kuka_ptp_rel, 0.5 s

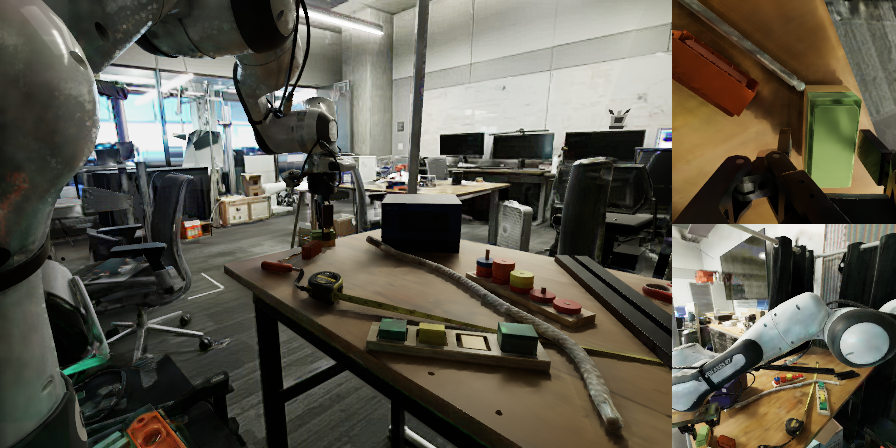R joints 32 50 4 -72 -4 122 63, 626 421 31, -1 0 -100, 46 89 0, 48. Camera 62 -300 259, 63 75 -21, 76 -65 -2

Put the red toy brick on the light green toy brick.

PTP_REL {A1 -1.04, A2 -1.46, A3 0.63, A4 1.35, A5 1.95, A6 -3.83, A7 0.27}
GRIP(47.1)
